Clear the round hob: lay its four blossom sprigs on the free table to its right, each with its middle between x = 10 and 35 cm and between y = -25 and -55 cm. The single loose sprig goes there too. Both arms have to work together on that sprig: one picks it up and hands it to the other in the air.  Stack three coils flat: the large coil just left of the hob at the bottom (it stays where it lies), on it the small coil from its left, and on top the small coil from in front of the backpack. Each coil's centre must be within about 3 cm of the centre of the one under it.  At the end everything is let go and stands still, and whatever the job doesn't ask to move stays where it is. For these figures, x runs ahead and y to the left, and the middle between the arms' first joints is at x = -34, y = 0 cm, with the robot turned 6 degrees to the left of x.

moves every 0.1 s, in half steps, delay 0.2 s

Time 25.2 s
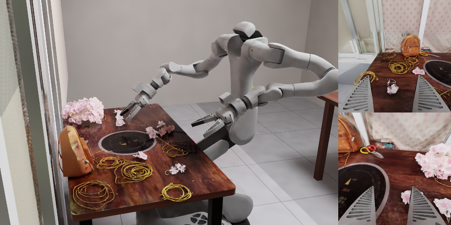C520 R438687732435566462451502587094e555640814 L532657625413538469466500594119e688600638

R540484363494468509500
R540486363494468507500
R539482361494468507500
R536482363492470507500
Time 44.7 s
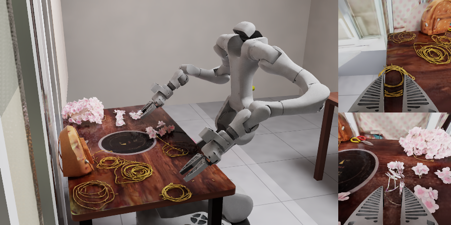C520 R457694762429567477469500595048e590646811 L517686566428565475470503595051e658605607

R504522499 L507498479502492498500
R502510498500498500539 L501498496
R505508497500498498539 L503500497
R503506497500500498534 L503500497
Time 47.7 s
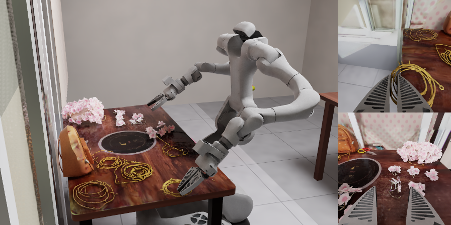C520 R472678766421556475469500595085e617634815 L512691555431566471460499592017e647609603

L503502505
hold
hold
hold
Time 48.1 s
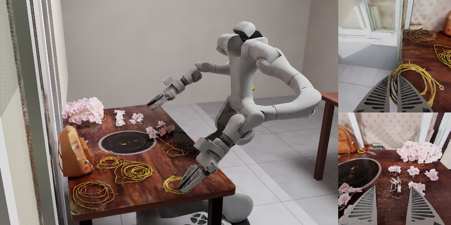C520 R472678766421556475470500595085e617634815 L512691556432567471461500592017e648608603

hold
L473500523500504500490
L445498547500506500490
L413488569498508502490
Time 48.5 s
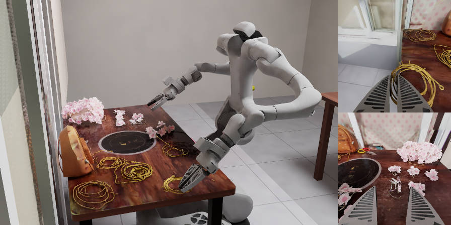C520 R472678766421556475469500595085e617634815 L511692558432567472461499592017e646609602

L393480579498510502490
L384472583499512504490
L379464578497510505490
L378468582499510506490
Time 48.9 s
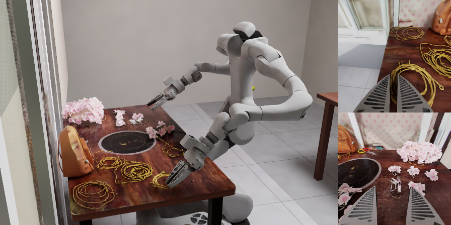C520 R472678766421556475470500595085e617634815 L494694574431569477468500595017e634613600

L377466586501510506490
L381470578499508506490
L387478578499508504490
L424500549499506504490
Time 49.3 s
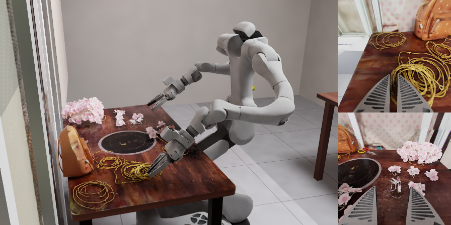C520 R472678766421556475469500595085e617634815 L474693592429568481474500597017e617619600

L457518519
L485522505
L491510502
L494504499500500502518
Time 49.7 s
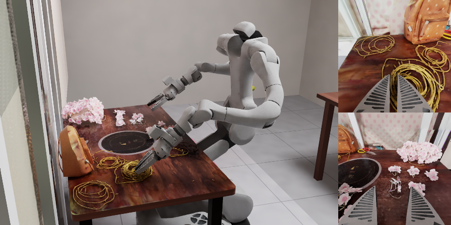C520 R472678766421556475470500595085e617634815 L464696599428568483477500597017e607624602

L496504499500500502518
L496500499502500502517
hold
hold
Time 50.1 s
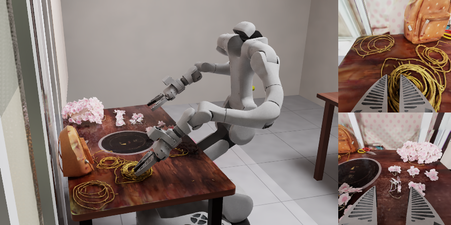C520 R472678766421556475470500595085e617634815 L464696599428567483477500597032e607624603

hold
hold
hold
hold
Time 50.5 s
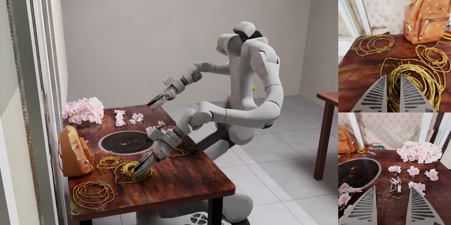C520 R472678766421556475470500595085e617634815 L463696599428567483477499597033e607624602

hold
L507464506
L514428509
L483446558498508498505
L449480601498512498505
L423490628500514500507
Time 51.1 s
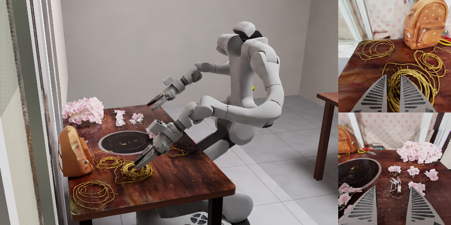C520 R472678766421556475470500595085e617634815 L463688602428567483478500597035e605624603

L416490623500514502505
L415492625502514500507
L416492623502514500506
L427492607500512502506
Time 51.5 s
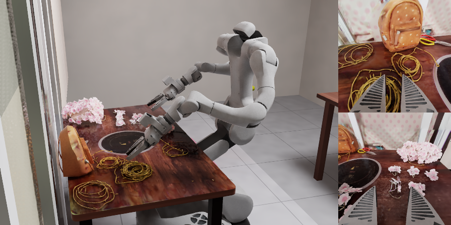C520 R472678766421556475470500595085e617634815 L449688627427567491487500599042e590628609

L437492591500510502500
L464492553
L483490523
L495494503
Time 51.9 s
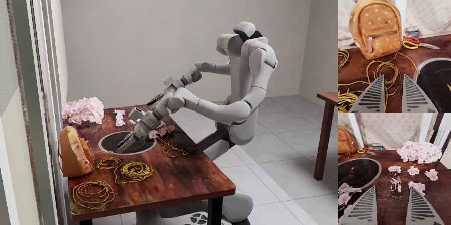C520 R472678766421556475470500595085e617634815 L438688644426567495494500600047e578629616

L498498502
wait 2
L482514500
L466528499
L453538498
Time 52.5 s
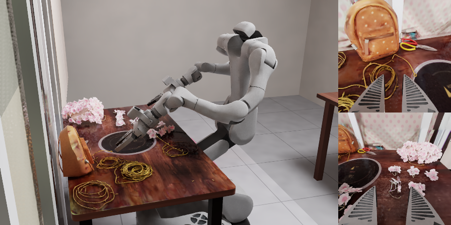C520 R472678766421556475470500595085e617634815 L436689644426567495494500600047e575628618

L447540499
L463536500
L482530500
L494522501
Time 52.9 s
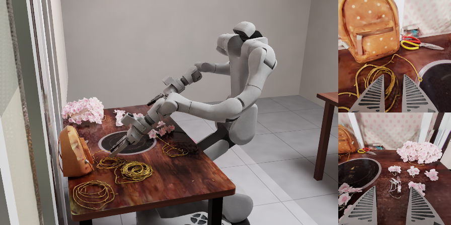C520 R472678766421556475470500595085e617634815 L428697643426567495494500600047e570626620

L498514502
L500506502500500500460
L500502502500500500460
L502502502500500500472
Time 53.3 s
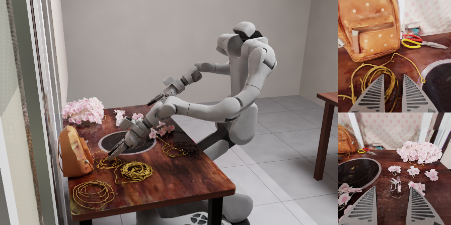C520 R472678766421556475470500595085e617634815 L427700643426567495493500600029e569626622

L502502500500500500483
L500502500500500500483
L500500500500500500483
L500496510
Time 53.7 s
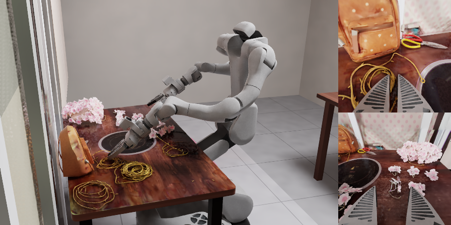C520 R472678766421556475470500595085e617634815 L427700643426567495493500600019e568627622

L498490520
L498488526
L499488524
L500494516
L502498509
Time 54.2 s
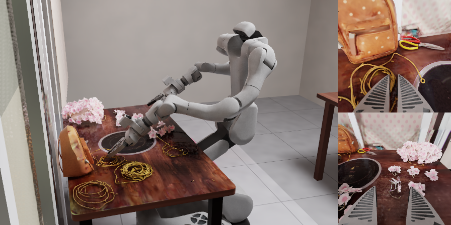C520 R472678766421556475470500595085e617634815 L426698647426567495493501600019e568627623

hold
hold
hold
hold
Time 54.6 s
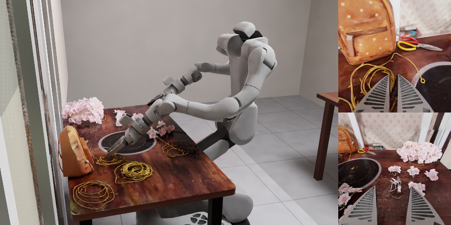C520 R472678766421556475470500595085e617634815 L426697648426567495493500600019e568627623

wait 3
L520472502
L540442503
L572446469
L597464439
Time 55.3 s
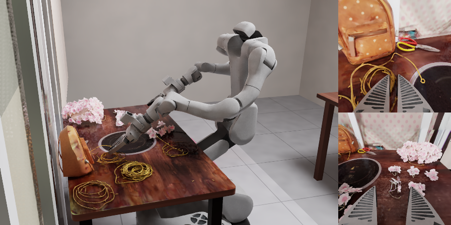C520 R472678766421556475470500595085e617634815 L429691648425566495493499600019e572628621

L608490409
L608506401
L604516398
L601520403
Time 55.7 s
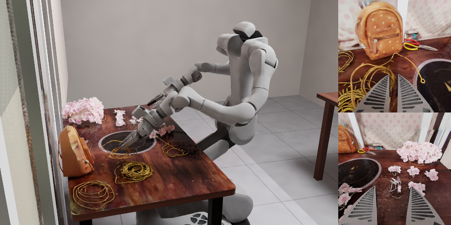C520 R472678766421556475470500595085e617634815 L448684634425566496493499600019e589629611

L567536439
L533550470
L510538490
L502520492
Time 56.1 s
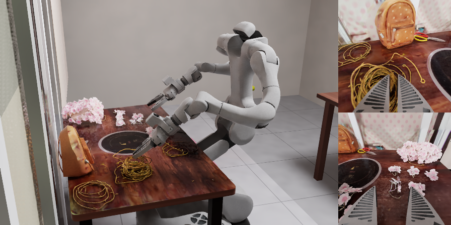C520 R472678766421556475470500595085e617634815 L461690622426567496494500600018e603627604

L499508496500500500518
L499504496500500500518
L499500496500500500517
L498500498
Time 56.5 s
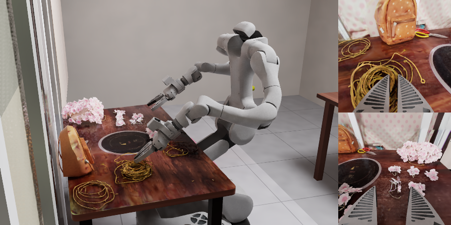C520 R472678766421556475470500595085e617634815 L461693621426567496494499600032e605627604

L498498498
L498498498
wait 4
L514470501
L528440502500500502500
L570432507498500510529
